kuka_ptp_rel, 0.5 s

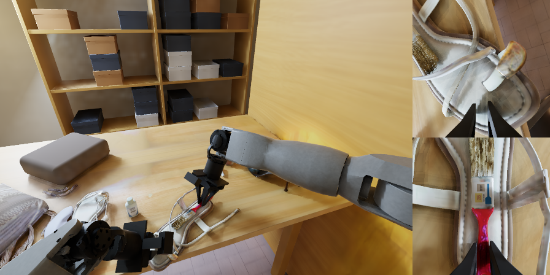R joints -83 -20 92 68 -23 2 83, 624 68 27, -34 31 -89, 68 73 0, 13. L joints 6 53 -16 -129 -21 35 67, 470 190 19, 43 -39 -81, -89 -3 -46, 12. Torso joints -491. Base. Camera 148 58 530, 87 0 -49, 0 -100 0

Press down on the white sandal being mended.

R: PTP_REL {A1 -0.06, A2 -0.06, A3 0.06, A4 0.21, A5 -0.07, A6 -0.11, A7 -0.61}
R: GRIP(60.0)
L: PTP_REL {A1 0.15, A2 -0.02, A3 -0.04, A4 0.05, A5 0.01, A6 0.02, A7 0.09}
L: GRIP(11.7)
